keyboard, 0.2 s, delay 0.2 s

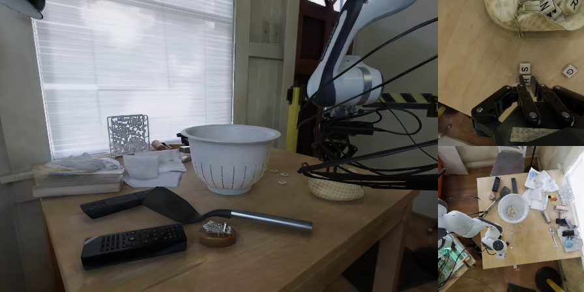R 364 258 789, 3 100 8, -97 0 26, 17. Camera 275, 0 23 97, 100 -1 0

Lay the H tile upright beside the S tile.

> x17
